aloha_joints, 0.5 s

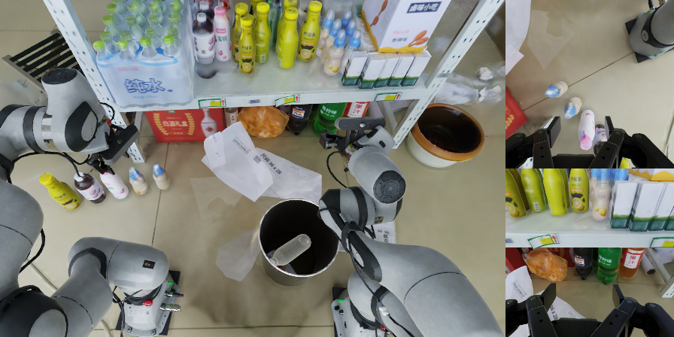R joints 5 -51 21 -170 12 177 7, 441 -215 401, 84 11 -53, 13 -99 0, 80. L joints -5 -49 17 -148 14 100 116, 293 456 341, 0 0 -100, -93 37 0, 65. Camera -173 11 1138, 52 3 -85, 9 -100 2
[-0.087, -0.860, 0.305, -2.585, 0.241, 1.754, 2.018, 0.73, 0.082, -0.898, 0.368, -2.971, 0.206, 3.086, 0.123, 0.89]

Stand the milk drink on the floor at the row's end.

done
